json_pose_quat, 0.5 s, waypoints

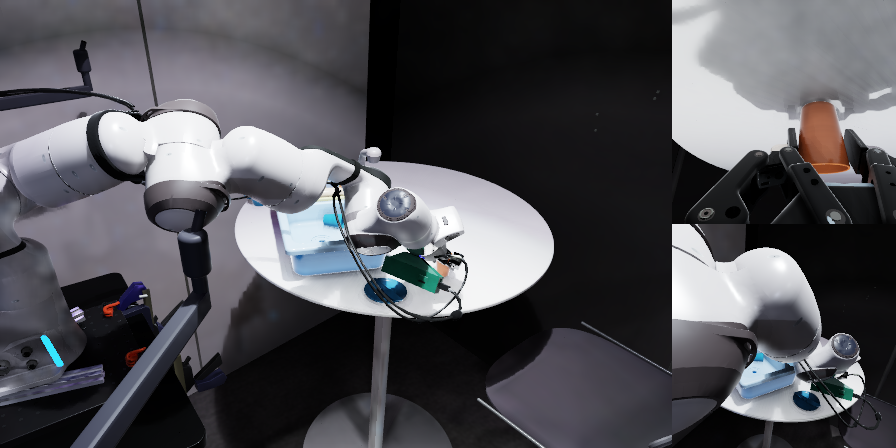R 830 -253 32, 67 18 -72, -25 97 0, 45. Camera 39 -903 673, 51 71 -48, 81 -58 0
{"arm": {"position": [0.830, -0.253, 0.032], "rotation": [0.372, -0.115, 0.920, 0.049], "gripper": 0.045}}

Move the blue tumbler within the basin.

{"arm": {"position": [0.801, -0.252, 0.077], "rotation": [0.373, -0.117, 0.919, 0.048], "gripper": 0.066}}
